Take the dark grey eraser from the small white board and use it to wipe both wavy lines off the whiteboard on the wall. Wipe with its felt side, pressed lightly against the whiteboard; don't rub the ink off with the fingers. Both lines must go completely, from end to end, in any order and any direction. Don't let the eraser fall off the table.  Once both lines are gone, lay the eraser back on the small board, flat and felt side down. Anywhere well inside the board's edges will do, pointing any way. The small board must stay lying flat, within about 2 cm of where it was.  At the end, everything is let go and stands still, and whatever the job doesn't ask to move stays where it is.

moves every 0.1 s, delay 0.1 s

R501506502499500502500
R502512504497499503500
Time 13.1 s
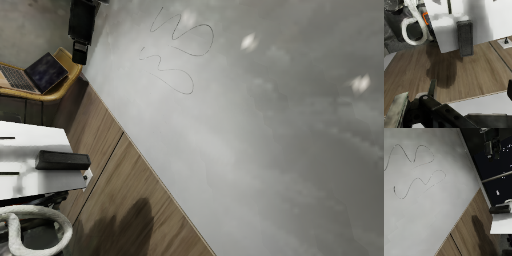C513 R444524343516597516443496582089e347462248

R505529510493498509500
R508543517489497513500
R513559525485496518500
R517570532482495522500
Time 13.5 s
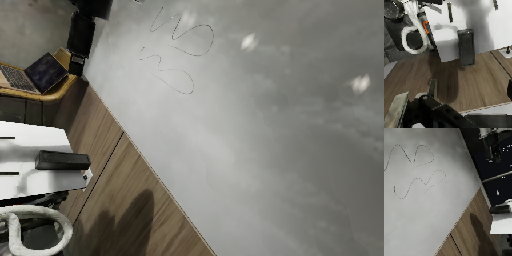C513 R443533343509599510442497582089e353456254

R521576536480494525500
R523579540479494527500
R525581541479494528500
R526582542479495528500
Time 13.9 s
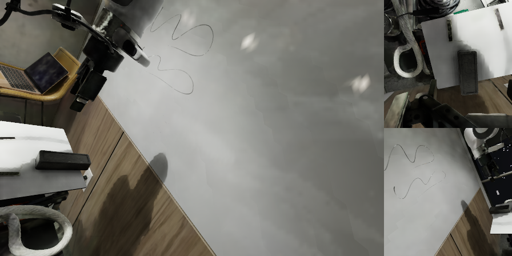C513 R446554350488599490439501579089e377442277

R524575538481495526500
R521567534482496524500
R517548528487496519500
R514532523491497514500
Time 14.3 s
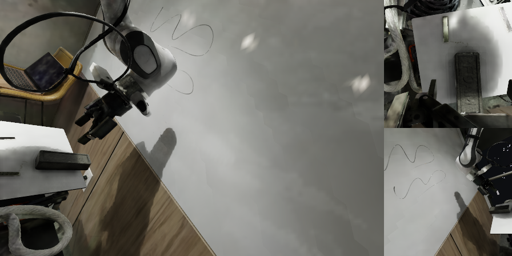C513 R451577358467590470435502576089e406444307

R509513516495498509500
R505499511498499506500
R502492508500500504500
R500489506
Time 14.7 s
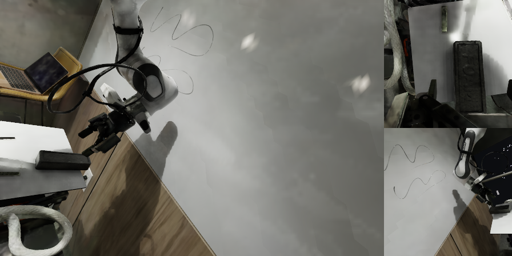C513 R454585362461585463434502575089e416451319

R499490504
R499491503
R499493502
R500495501
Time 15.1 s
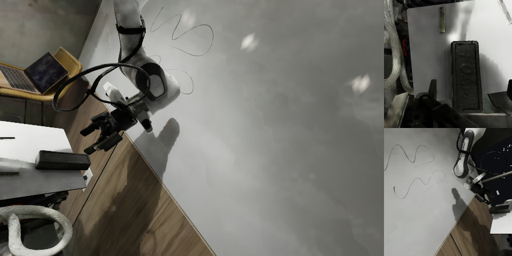C513 R453584363459584464434500575089e417451319

R500498500
hold
hold
hold
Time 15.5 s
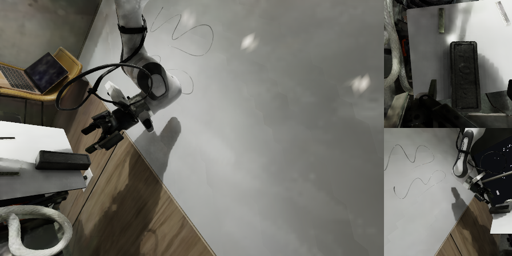C513 R454583363459584464434499575089e417451319

R497502497498499502500
R494505495496499504500
R488515491491499509494
R484525489487498513494
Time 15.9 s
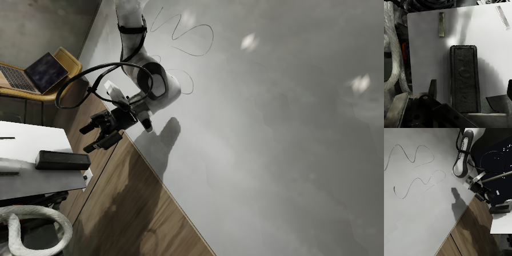C513 R452582362457582462433499575088e417452320

R488538492487498512494
R493547497489499511500
R498544500493499507495
R501537502495499505500
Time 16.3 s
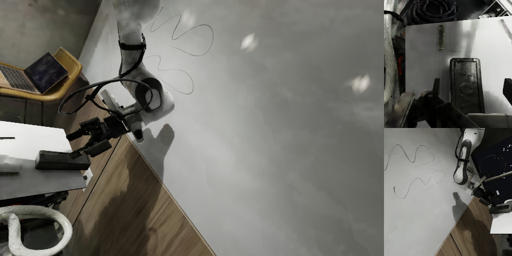C513 R447590358449572453432500574080e422458326

R503523504497500503500
R504512505
R503505505
R502502503
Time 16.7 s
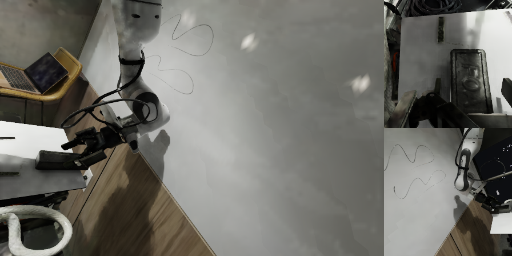C513 R447597358447569450432501573078e427464331

R501502502
R500503501
R500504501
R500503501
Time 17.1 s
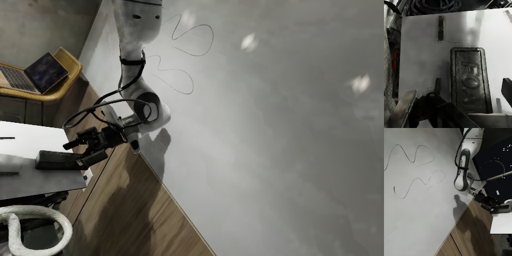C513 R448597359447569450432501573078e427464332

R500502501
hold
hold
hold
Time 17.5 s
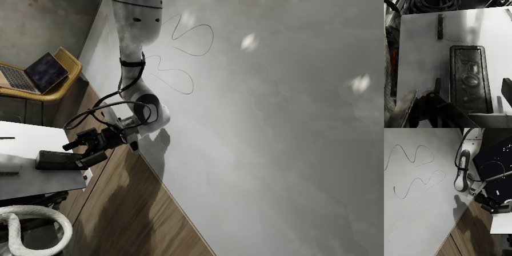C513 R448598359447568450432500573078e427465332

hold
hold
hold
hold
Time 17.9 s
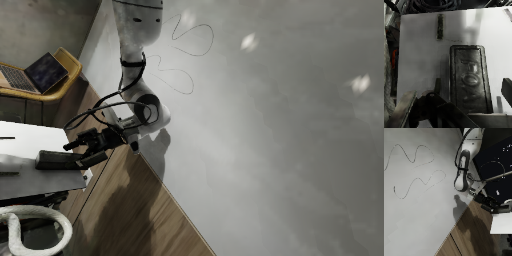C513 R448598359446568450432500573078e428465332

R499499499500500499460
R499499499500500499460
R499499499500500499460
R500499499500500499460
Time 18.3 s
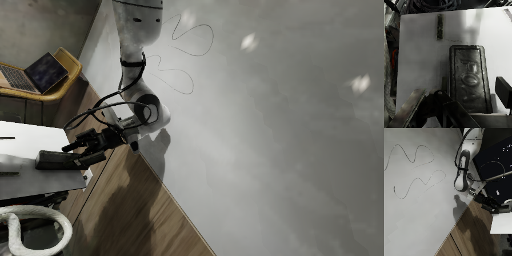C513 R448598359446568450432500573058e428465332

R500499499500500499460
R499500499500500499460
R499500499500500499460
R499500499500500500460
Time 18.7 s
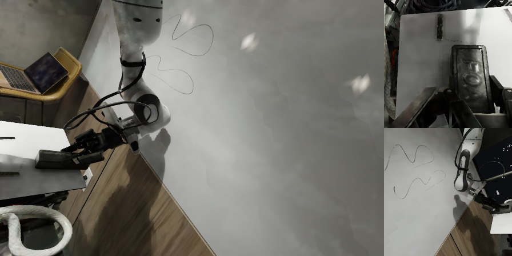C513 R448598359446568450432500574046e428465332

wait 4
R500493499501500499490
R500486499
R501465500504499496490
R501446500506499494490
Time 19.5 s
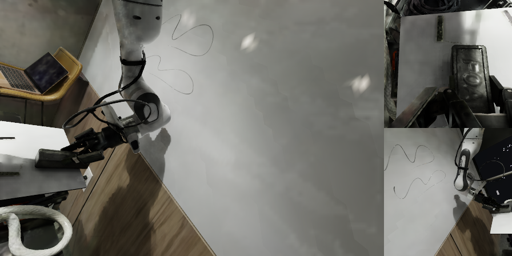C513 R448597359447569451432500574046e426463330

R500425500511499491490
R498411499515499487490
R496406498520498483490
R494406497523497480490
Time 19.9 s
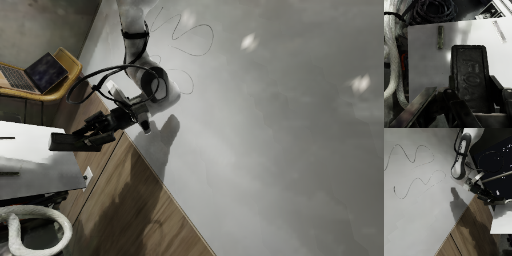C513 R449578362453578458432499573046e416452319

R494413497526496477490
R494420498528496476490
R495425499529495475490
R496427500530495475490
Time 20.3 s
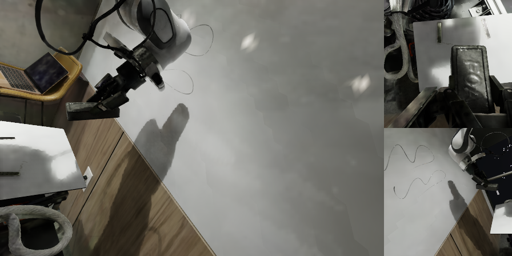C513 R449550363473594479431496572046e394440295

R496427501530494475490
R496426502530494475490
R496425504530493475490
R496425505530493475490
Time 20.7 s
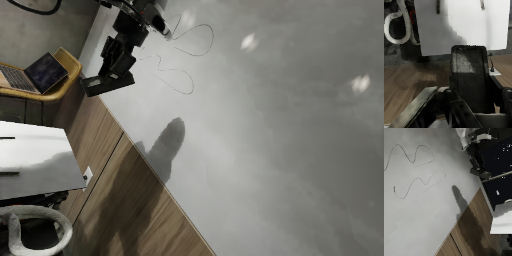C513 R449528363498600506429494570046e372443271

R496424506529493475490
R496424507529493475490
R496423507529493475490
R496423508529492475490
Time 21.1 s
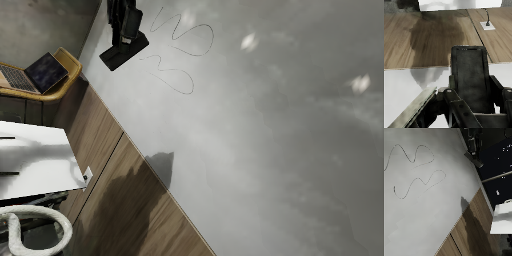C513 R449505365522592533425494566046e356455252

R496423508528492475490
R496422507528492475490
R496422507527493476490
R497421507527493476490
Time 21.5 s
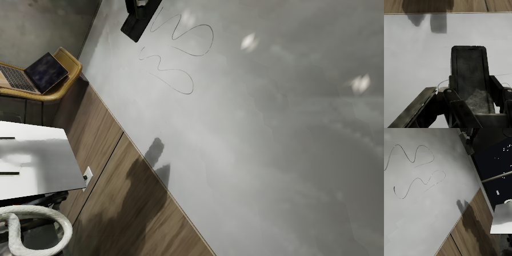C513 R449481367542570558422495562046e348468241

R497426506525493477490
R498431506523493478490
R499448505517494483490
R500461504512495487490
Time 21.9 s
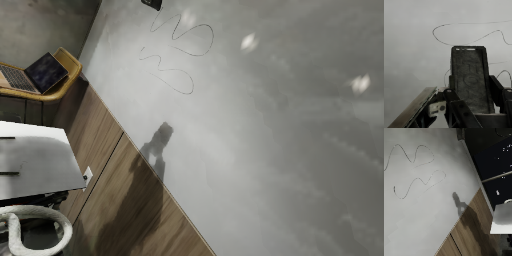C513 R447460368553542574419497559046e346476235

R502476503507495492490
R503485503504496495490
R503491503502496497490
R503492503501496497490
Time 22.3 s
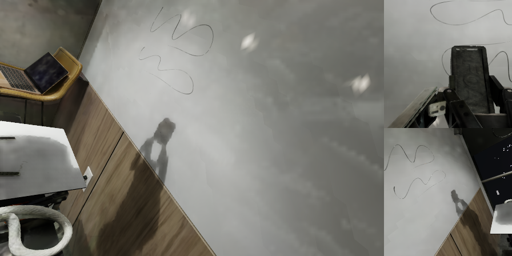C513 R447454368554532577419498558046e346477233

R503493502500496498490
R503492502500496498490
R503493502500497498490
R502494503
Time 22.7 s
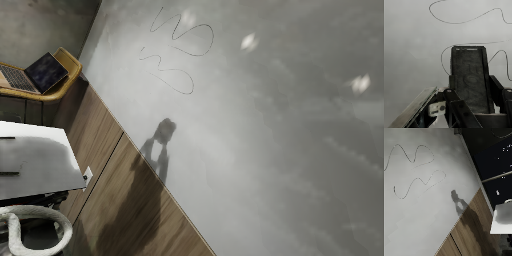C513 R447454368553531579418498557046e347477232

R502495503
R502496503
R503497502
R502499502
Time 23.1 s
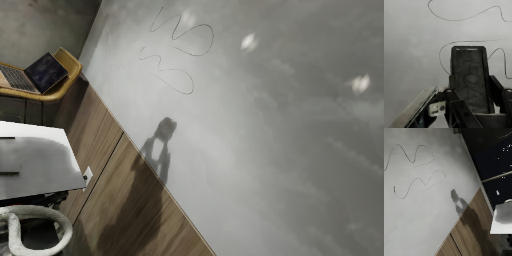C513 R447452368552530580417500555046e348477232

R502500501
hold
hold
hold
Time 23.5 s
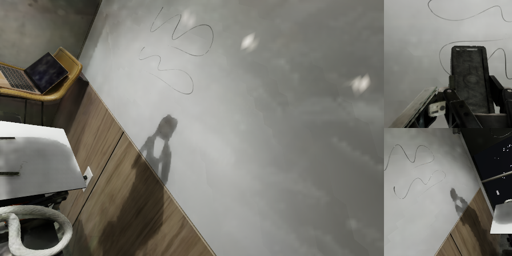C513 R448452369552531579417500555046e348475233

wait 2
R504502503499501501490
R509503507497501502490
R522507519494502505490
R535510530491503507490
R550515543487505510490
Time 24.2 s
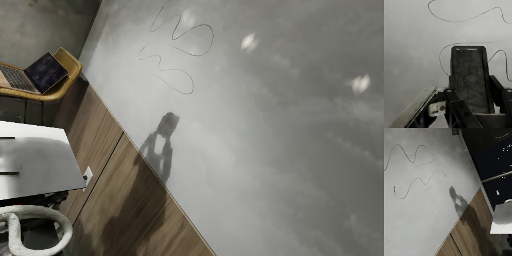C513 R450453371552533579417500555046e350472235

R561517552483506512490
R568519559482506514490
R570518563481507514490
R569516565482507513490
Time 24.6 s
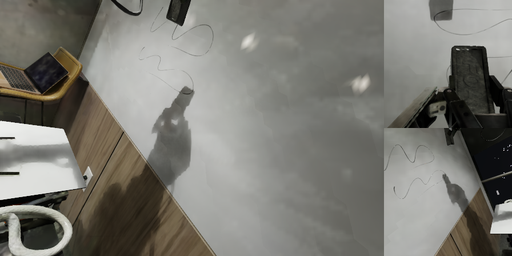C513 R464459384550549571419499558046e359455251

R568514564483507513490
R559509558486506510490
R552505550490506507490
R538500538493505504490
